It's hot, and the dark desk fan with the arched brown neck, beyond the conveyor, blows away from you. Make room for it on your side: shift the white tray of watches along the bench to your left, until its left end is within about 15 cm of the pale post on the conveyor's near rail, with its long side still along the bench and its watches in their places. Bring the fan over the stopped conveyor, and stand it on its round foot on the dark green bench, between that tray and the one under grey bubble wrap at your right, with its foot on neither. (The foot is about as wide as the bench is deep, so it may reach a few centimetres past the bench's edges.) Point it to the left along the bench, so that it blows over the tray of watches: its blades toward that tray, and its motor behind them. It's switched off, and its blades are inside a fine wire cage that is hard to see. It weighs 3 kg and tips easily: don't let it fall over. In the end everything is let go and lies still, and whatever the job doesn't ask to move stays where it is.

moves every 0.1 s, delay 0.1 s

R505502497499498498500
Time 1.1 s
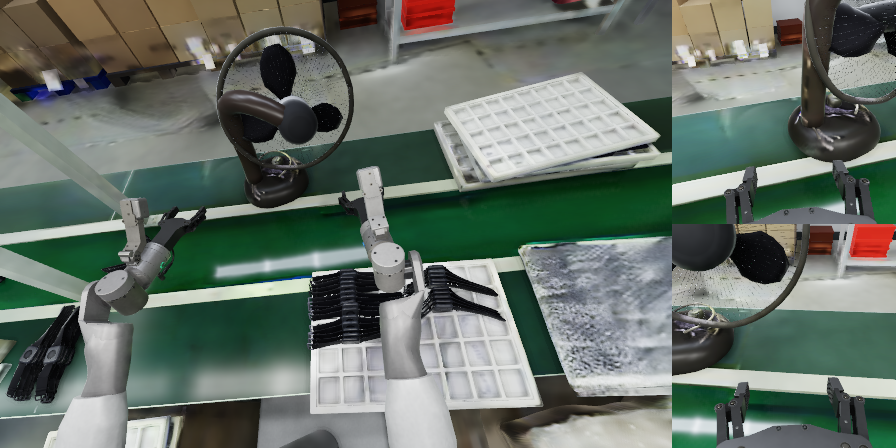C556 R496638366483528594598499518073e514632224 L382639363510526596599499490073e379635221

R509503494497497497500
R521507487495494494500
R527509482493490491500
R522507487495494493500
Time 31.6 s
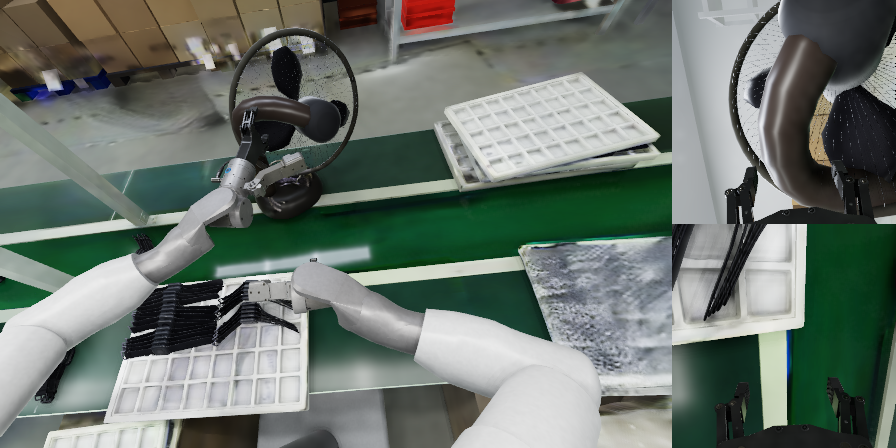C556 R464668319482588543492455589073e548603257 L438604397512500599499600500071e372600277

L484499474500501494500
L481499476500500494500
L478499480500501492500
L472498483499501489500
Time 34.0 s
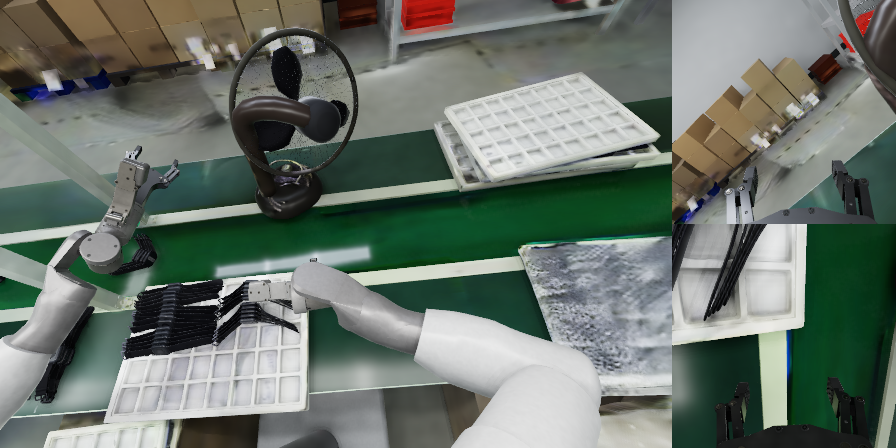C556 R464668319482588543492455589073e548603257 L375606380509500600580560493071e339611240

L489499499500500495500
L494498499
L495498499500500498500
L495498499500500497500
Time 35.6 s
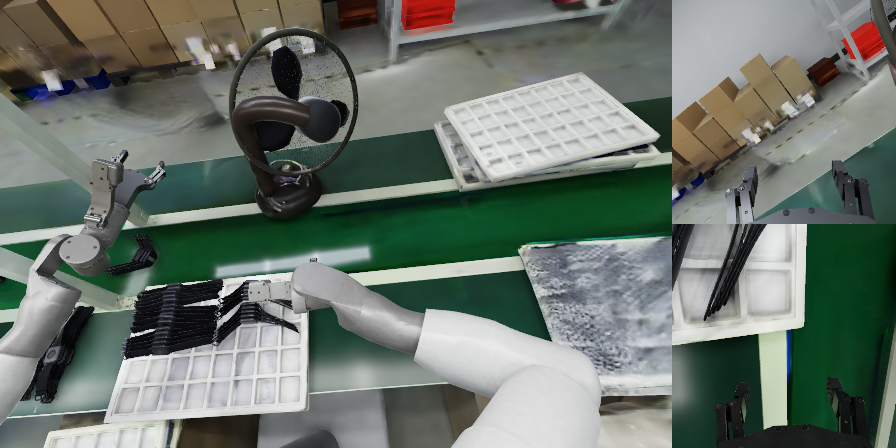C556 R464668319482588543492455589073e548603257 L367606380508500600586551493071e337611237

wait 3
R498499508502501500500e497501502
R494493528508502500500e491503508
R488482554516504501500e483505515
R484469574523505501500e475506521
R480456587529506500500e468506526
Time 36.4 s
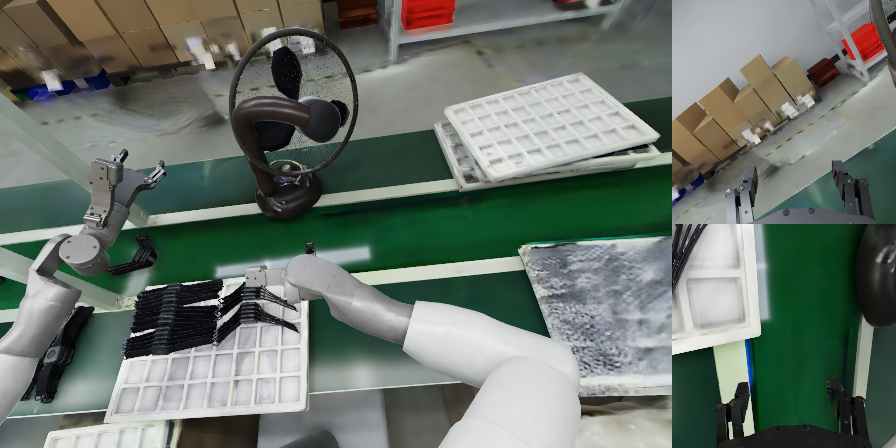C556 R461663334483580557496441581073e543604261 L367606380508500600586551493071e337611237

R477443590532507500500e462504529
R475431586534507500500e458500530
R474422577534506499500e457496529
R473418563533505498500e457494526
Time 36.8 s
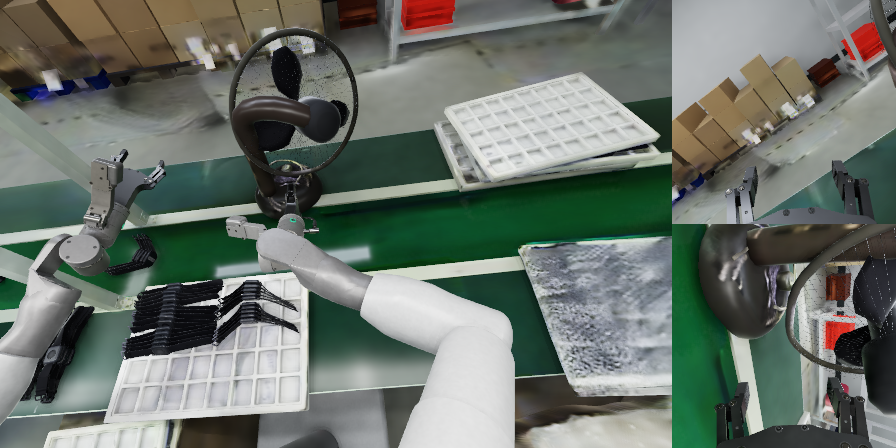C556 R453639369490545589502411546073e529605271 L367606380508500600586551493071e337611237

R474419547530505498500e459492522
R476429532525504498500e465491518
R480444520519502498500e473491513
R488466511512501499500e484494508
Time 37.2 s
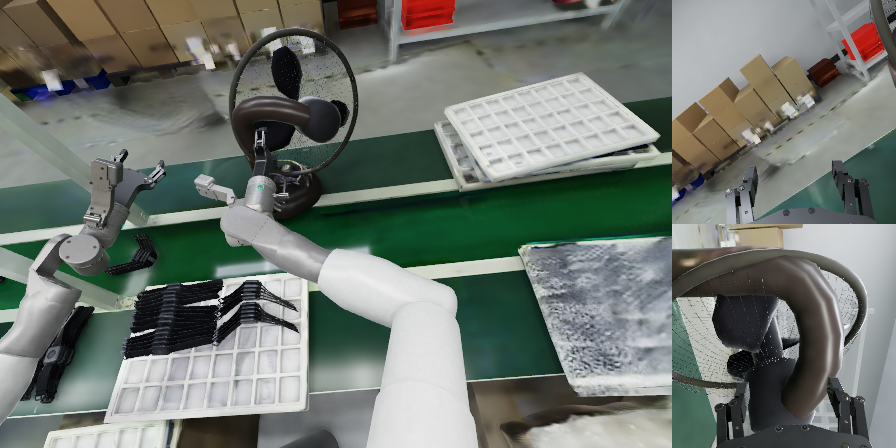C556 R443608387497507600501400507073e514603279 L367606380508500600586551493071e337611237

R495487504505501500500e493497503
R499498501
hold
hold
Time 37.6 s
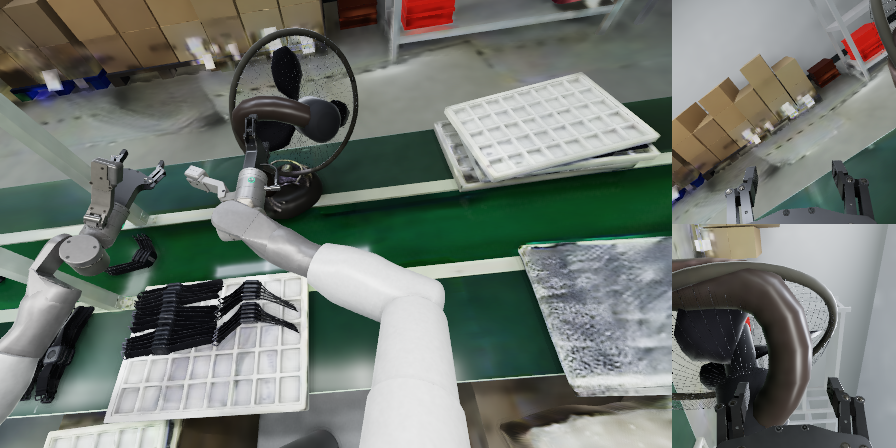C556 R441602389498500600500400500073e511601281 L367606380508500600586551493071e337611237

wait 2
R502499505
R504499509
R508499517
R510499524
R509499527
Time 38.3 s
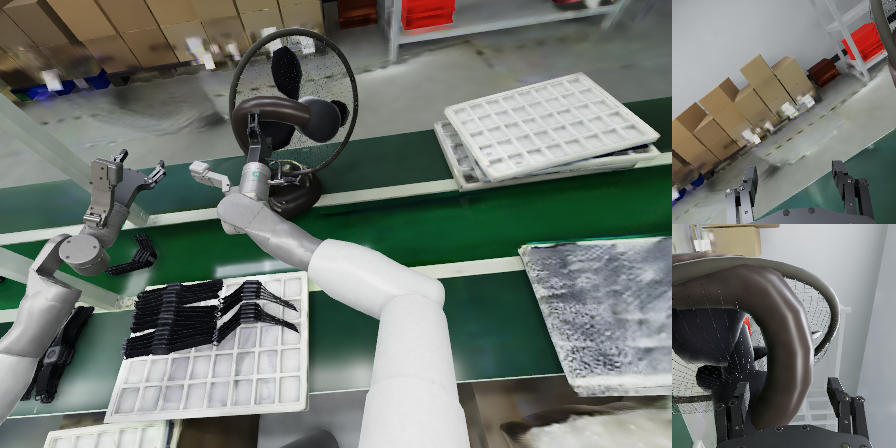C556 R443603394497500600500400500073e510600282 L367606380508500600586551493071e337611237

R505498524
R501499516e488501501
R501499513e488502500
R500503512
